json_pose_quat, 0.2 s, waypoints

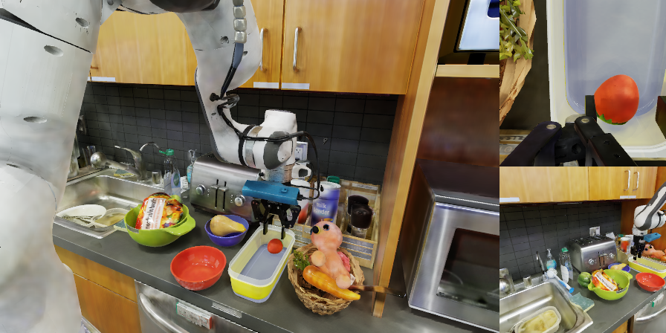R 529 -87 78, 0 -1 -100, -15 99 -1, 49. Camera -78 -382 502, 80 51 -32, 54 -84 2
{"arm": {"position": [0.529, -0.087, 0.078], "rotation": [0.001, -0.077, 0.997, -0.003], "gripper": 0.049}}

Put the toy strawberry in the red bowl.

{"arm": {"position": [0.536, -0.086, 0.043], "rotation": [-0.001, -0.076, 0.997, 0.001]}}
